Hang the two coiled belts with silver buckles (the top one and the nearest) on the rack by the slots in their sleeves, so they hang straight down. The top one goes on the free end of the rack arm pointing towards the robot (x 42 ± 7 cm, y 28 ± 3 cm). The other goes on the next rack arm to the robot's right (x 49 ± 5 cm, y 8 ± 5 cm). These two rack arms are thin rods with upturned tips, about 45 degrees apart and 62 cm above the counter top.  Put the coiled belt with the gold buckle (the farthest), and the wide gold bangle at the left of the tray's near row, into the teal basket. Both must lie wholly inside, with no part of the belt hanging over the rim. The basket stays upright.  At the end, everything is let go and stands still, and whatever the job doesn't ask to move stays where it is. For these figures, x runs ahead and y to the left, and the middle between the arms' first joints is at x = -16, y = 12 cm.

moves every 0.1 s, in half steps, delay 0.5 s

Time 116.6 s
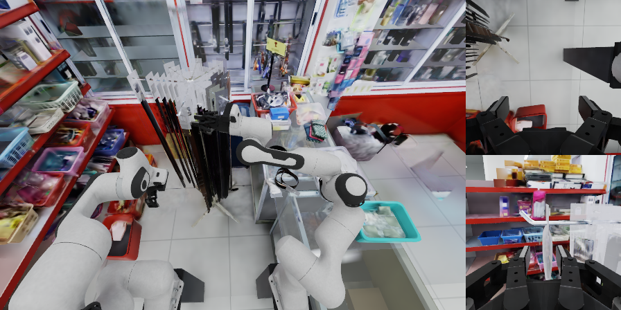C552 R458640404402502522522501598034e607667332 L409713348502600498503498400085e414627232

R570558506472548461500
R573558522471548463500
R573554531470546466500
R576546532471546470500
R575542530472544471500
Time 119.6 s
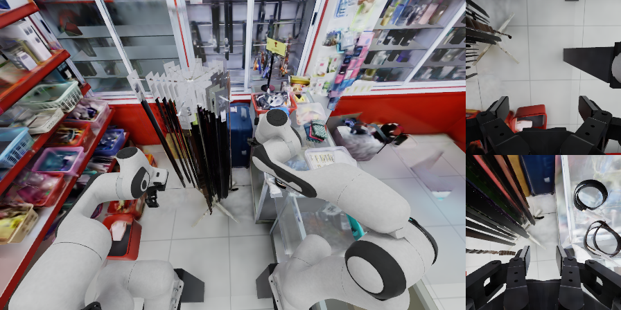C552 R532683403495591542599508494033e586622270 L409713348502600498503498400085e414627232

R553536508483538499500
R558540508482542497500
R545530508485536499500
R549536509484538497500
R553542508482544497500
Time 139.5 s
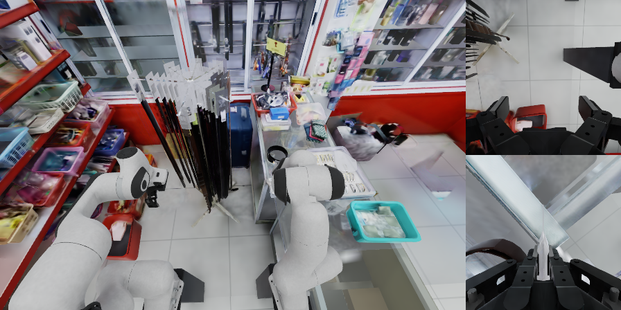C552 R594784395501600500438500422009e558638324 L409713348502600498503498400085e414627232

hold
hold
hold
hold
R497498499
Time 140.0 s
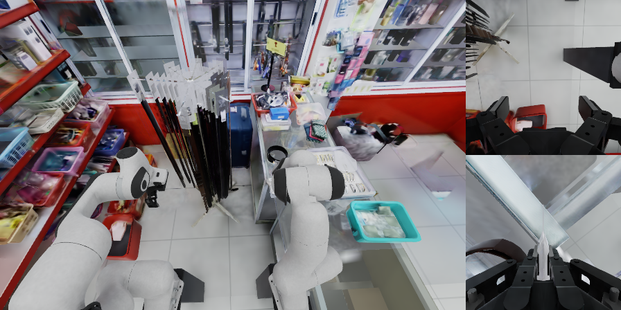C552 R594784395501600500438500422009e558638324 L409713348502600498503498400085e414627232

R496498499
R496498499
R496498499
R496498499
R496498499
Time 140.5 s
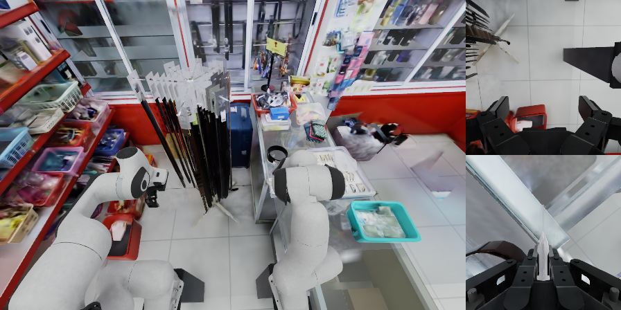C552 R594784395501600500437500422009e558638324 L409713348502600498503498400085e414627232

R497498499
R497498499
R497498499
R497498499
R497498499
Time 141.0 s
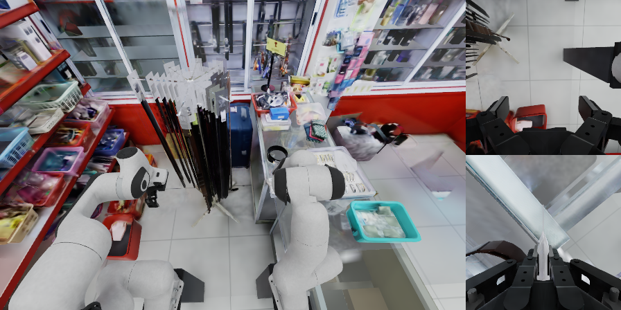C552 R594784395501600500437500422009e558638324 L409713348502600498503498400085e414627232

hold
hold
hold
hold
hold
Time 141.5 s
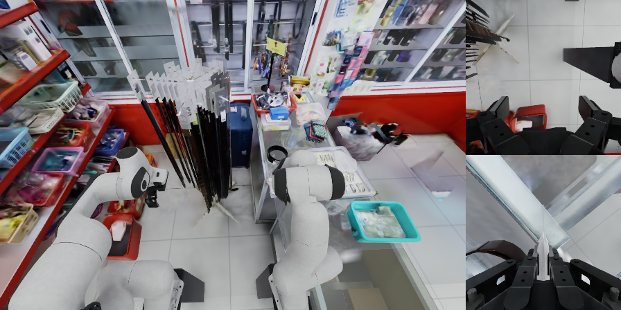C552 R594784395501600500438500422009e558638324 L409713348502600498503498400085e414627232

hold
hold
hold
hold
hold
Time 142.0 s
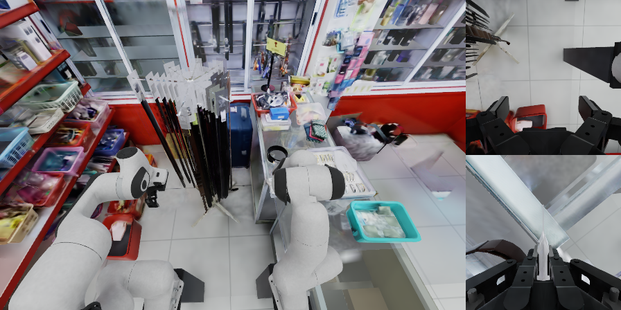C552 R594784395500600499438500422009e558638324 L409713348502600498503498400085e414627232

hold
hold
hold
hold
hold
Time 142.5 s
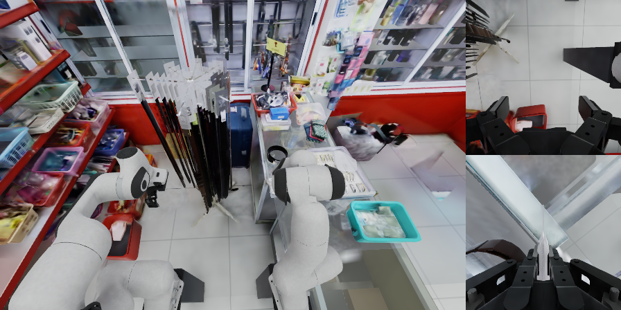C552 R594784395500600499438500422009e558638324 L409713348502600498503498400085e414627232

hold
hold
hold
hold
hold
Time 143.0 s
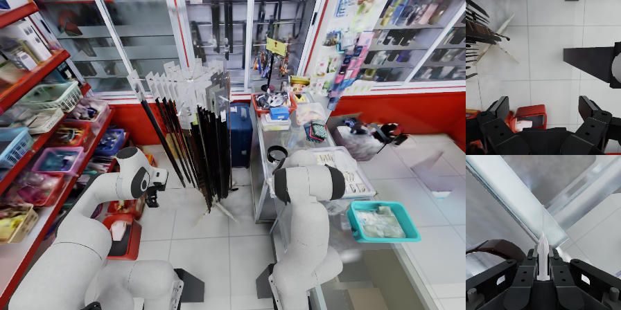C552 R594783395500600499438500422009e558638324 L409713348502600498503498400085e414627232

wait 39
R500470500499500496491
R500440500495500491491
R496406499492498488491
R489384497487496487491
R484362497484488482491
R485348501480482477491
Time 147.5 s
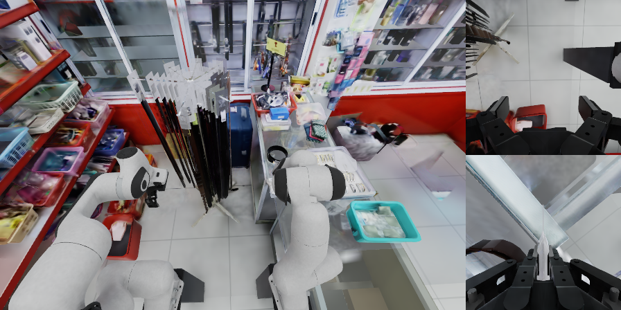C552 R594783395501600499438500422009e558636322 L409713348502600498503498400085e414627232

R487338504478480471491
R489334510477478470491
R492334513477478468491
R494336515478476465491
R495344516479474463491
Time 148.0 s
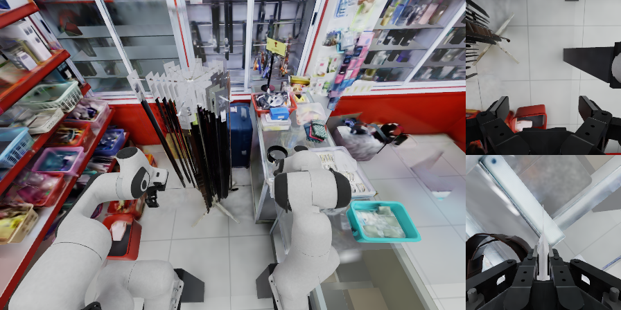C552 R595763395516598491443502418009e557630312 L409713348502600498503498400085e414627232

R493350517482472459491
R491356518482472459491
R487360519484470459491
R485360520484470459491
R485358518484470459491
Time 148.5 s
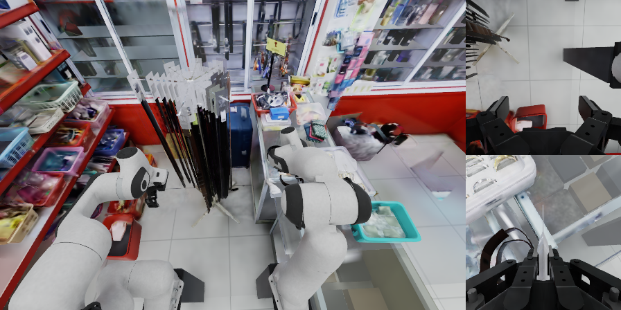C552 R594733396540590483457501410009e560624300 L409713348502600498503498400085e414627232

R483354518485468461491
R482350521487466462491
R482346521490464463491
R481346519490462463491
R478346518490462463491
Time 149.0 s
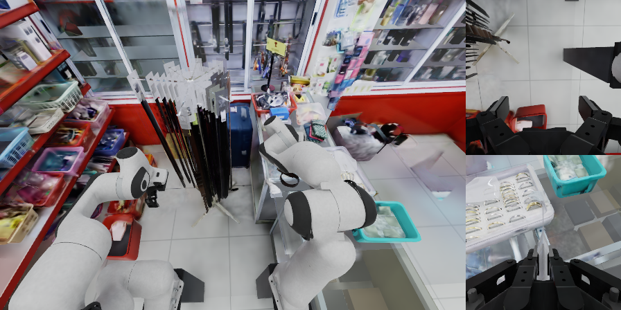C552 R594708400567573486475503403009e561623296 L409713348502600498503498400085e414627232

R478346516491462465491
R478346516494462464491
R478346518497462465491
R478348516498462467491
R478352516498462467491
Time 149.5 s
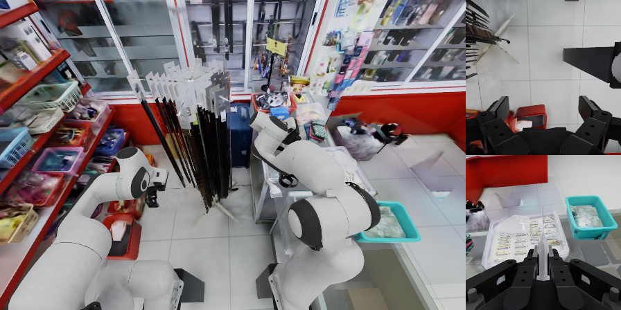C552 R592680406586551501499504400009e563622291 L409713348502600498503498400085e414627232

R477352514499460466491
R477354518500460468491
R476354523503458470491
R477352525503456472491
R476352523505456471491
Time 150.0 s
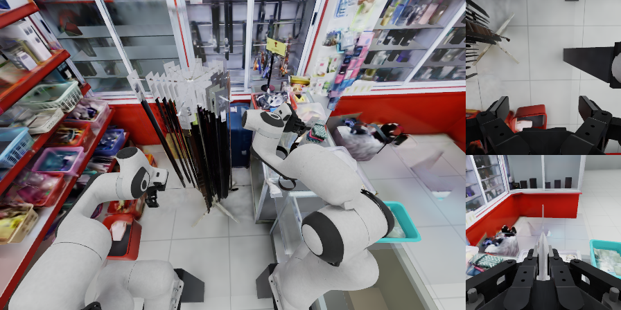C552 R588651412593528525525505403009e569620284 L409713348502600498503498400085e414627232

R477350518505458471491
R473350507501466478491
R470348497499472485491
R463340491497478491491
R456334489497480491491
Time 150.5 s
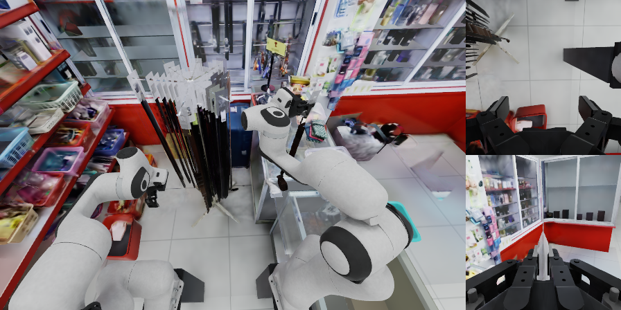C552 R584622418586507550550504414009e576620276 L409713348502600498503498400085e414627232

R454336488497482492491
R450342489496482495491
R441354488494482496491
R433360488493482498491
R418372489493482498491
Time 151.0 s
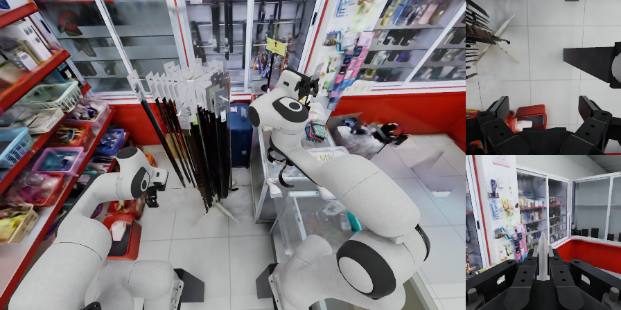C552 R579594418574498567567503426009e582621270 L409713348502600498503498400085e414627232

R406380491492482496491
R390392492496482495491
R378402494498484494491
R379422496498486494491
R381436497496486495491
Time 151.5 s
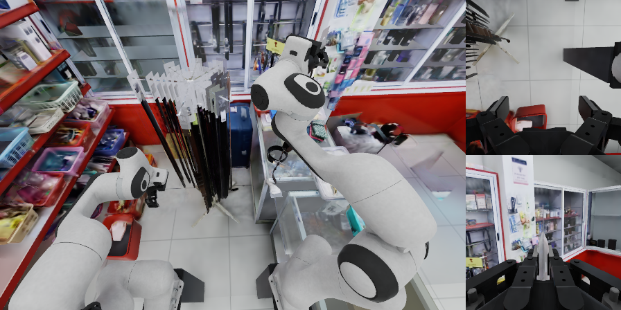C552 R572569414566495575575503434009e581621270 L409713348502600498503498400085e414627232

R387448497496488495491
R389458495496488495491
R390464492496488495491
R387468491496488495491
R411480498494492496491
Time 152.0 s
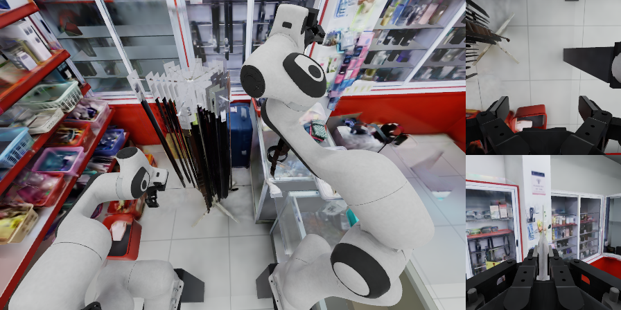C552 R554549407555492583583503445009e576620273 L409713348502600498503498400085e414627232

R408486497494492496491
R404492496494490496491
R408496495494490496491
R403508494496488495491
R401520495496486495491
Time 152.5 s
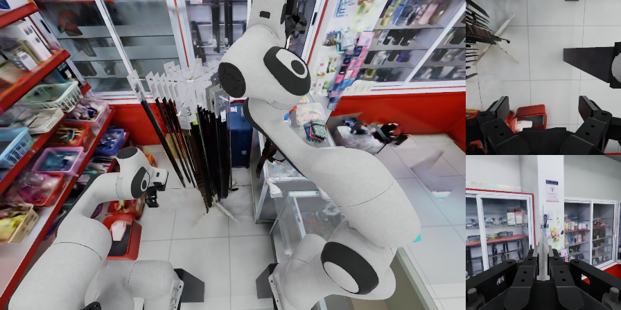C552 R538542403548488587588503452009e571620275 L409713348502600498503498400085e414627232

R409542499492494490491
R416560500487500485491
R435582507481508481491
R450596508479516480491
R465580509483514480491
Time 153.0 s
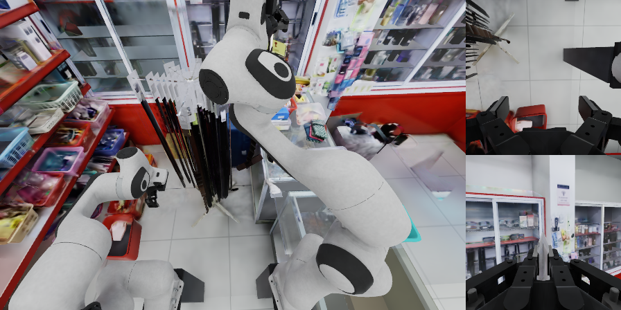C552 R524541400541486590591502458009e568619276 L409713348502600498503498400085e414627232

R480582511483514480491
R492586513485514480491
R500594513482516478491
R504602511482514478491
R509604508482514478491
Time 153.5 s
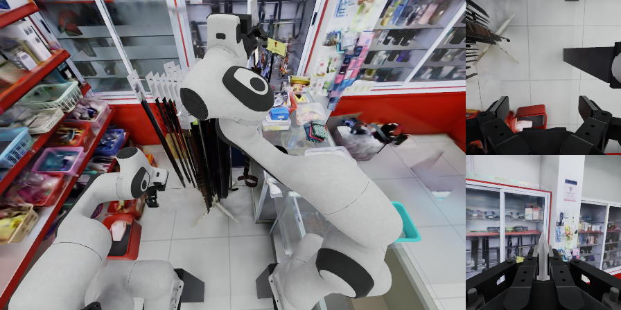C552 R514553399542490590590492457009e567619275 L409713348502600498503498400085e414627232

R514604504483514480491
R515580499488510483491
R515578499489510485491
R516582499489510485491
R517592501486512484491
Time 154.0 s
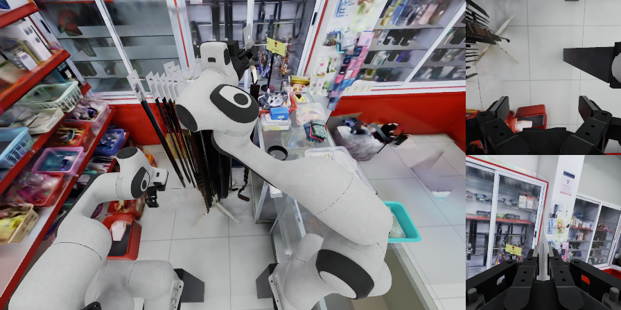C552 R513570403548494588585480452009e567619275 L409713348502600498503498400085e414627232

R512576498489510487491
R511580501489512485491
R509582503489512485491
R508592506486514484491
R506572504489510487491
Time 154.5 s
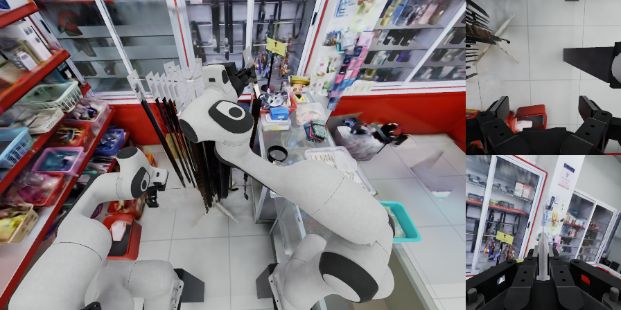C552 R516585405552496585581470449009e568619273 L409713348502600498503498400085e414627232

R497574511489512485491
R491576518487514485491
R487572519487514485491
R474578530486514484491
R468578536487514485491
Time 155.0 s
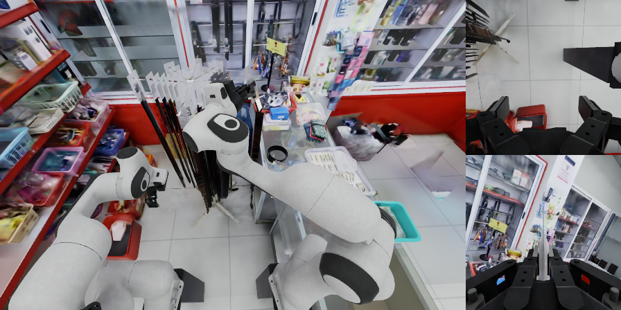C552 R517600406556498583576461448009e568619273 L409713348502600498503498400085e414627232

R466574537487514485491
R474554530489514491491
R477546527489514493491
R479536526489512493491
R480534523490512495491
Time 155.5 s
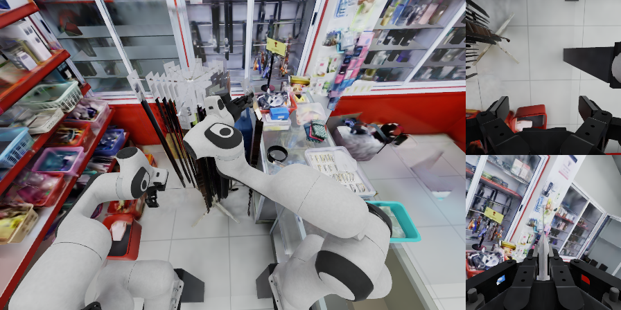C552 R516611408559498581571453447009e566619274 L409713348502600498503498400085e414627232

R480534523490512495491
R482532523490512495491
R484530520490512495491
R484530520491510497491
R485530520489510497491
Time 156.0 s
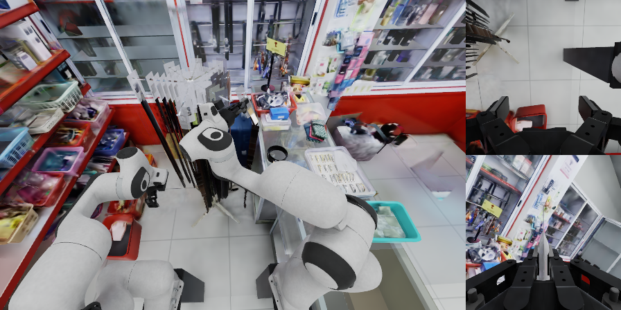C552 R512620411562498579566448446009e560620279 L409713348502600498503498400085e414627232

R485530520489510497491
R489524516489510497491
R490522514491510499491
R494518513491510499491
R493516511491510499491
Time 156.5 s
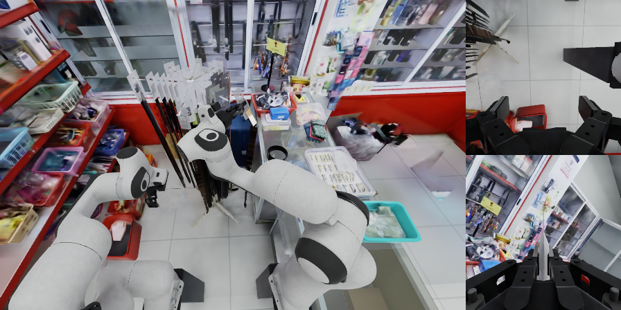C552 R510623413563497578564445446009e557620281 L409713348502600498503498400085e414627232

R495516510491510499491
R493516511491510499491
R494514513491508499491
R493510511493504498491
R496504508
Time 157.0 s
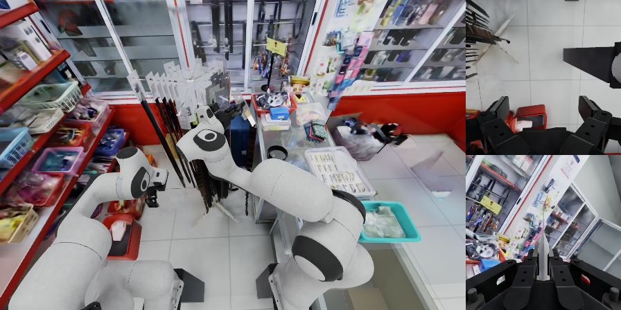C552 R509624414563497577563445446009e555620282 L409713348502600498503498400085e414627232

hold
R503496495
R504494492
R504496492
R504498494
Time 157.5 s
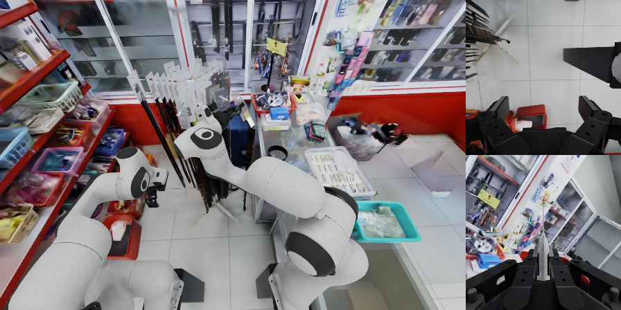C552 R508627416566499575561442445009e553621284 L409713348502600498503498400085e414627232

R504500494
R504500494
R504500494
R504500494
R504500494
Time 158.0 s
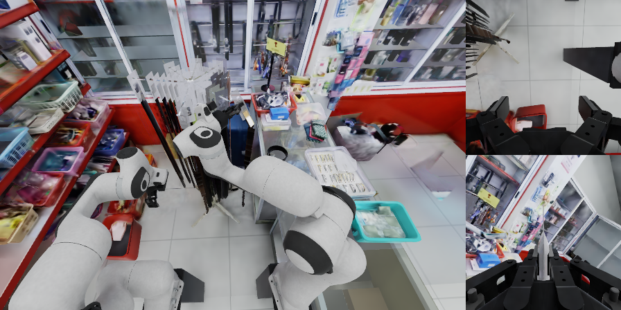C552 R508627416567499575561442446009e552621285 L409713348502600498503498400085e414627232

R503502495
R503504497
R499504498
hold
hold
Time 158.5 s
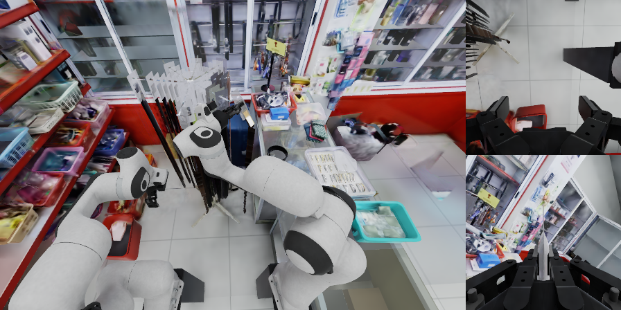C552 R508626416567499575561442445009e552621285 L409713348502600498503498400085e414627232

R496500501
hold
hold
hold
hold
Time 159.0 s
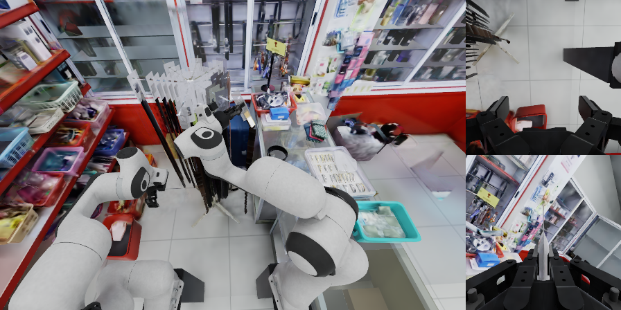C552 R509627415566499575561442446009e553621284 L409713348502600498503498400085e414627232

hold
hold
hold
hold
hold
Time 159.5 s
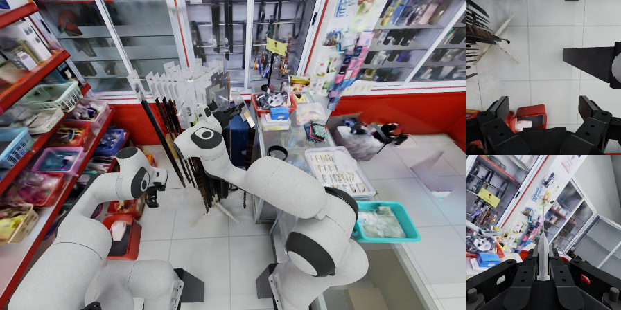C552 R509627415566499575561442446009e553621284 L409713348502600498503498400085e414627232

hold
hold
hold
hold
hold
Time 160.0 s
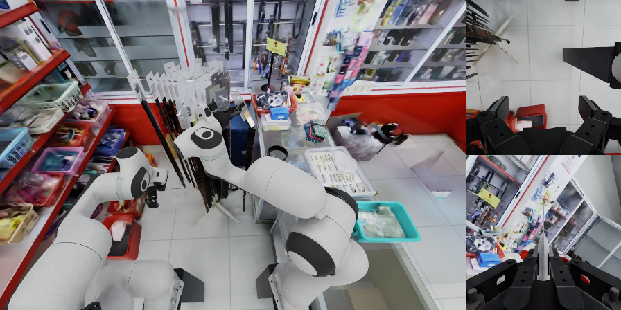C552 R509627415566500575561442446009e553621284 L409713348502600498503498400085e414627232

hold
hold
hold
hold
hold
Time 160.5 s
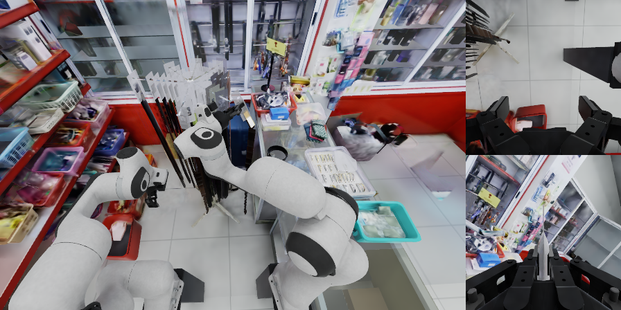C552 R509627415566500575561442446009e553621284 L409713348502600498503498400085e414627232

hold
hold
hold
hold
hold
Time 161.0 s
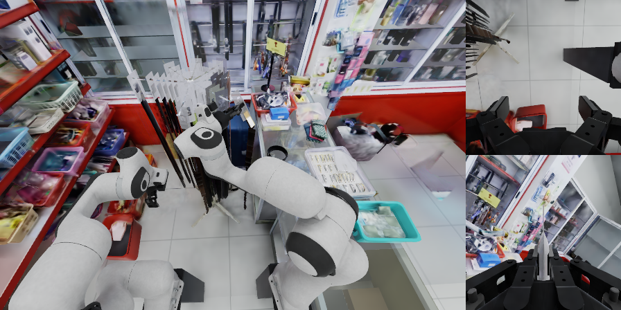C552 R509627415566500575561442446009e553621284 L409713348502600498503498400085e414627232

hold
hold
hold
hold
hold
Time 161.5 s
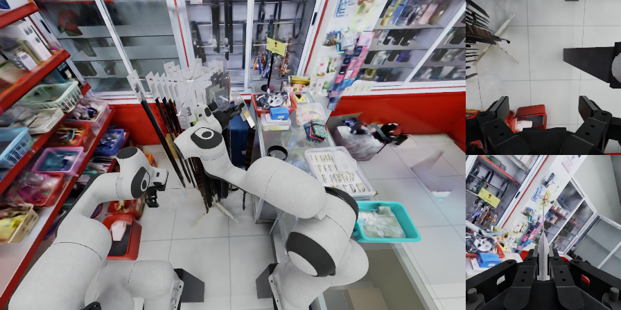C552 R509627415566500575561442446009e553621284 L409713348502600498503498400085e414627232

hold
hold
hold
hold
hold
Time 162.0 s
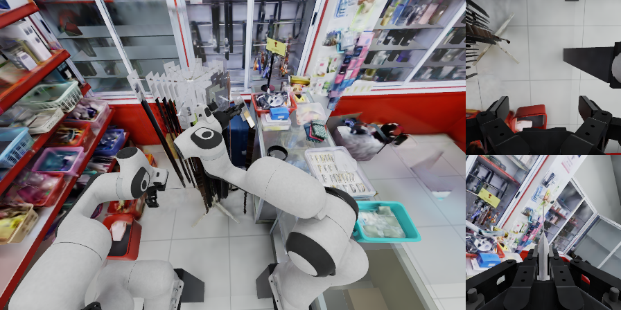C552 R509627415566499575561442446009e552621285 L409713348502600498503498400085e414627232

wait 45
R491510511
R485516520
R481522525
R484518522
R485516520
R487512517
R488510515
R490510514
R490510516
R490510516
R494508515
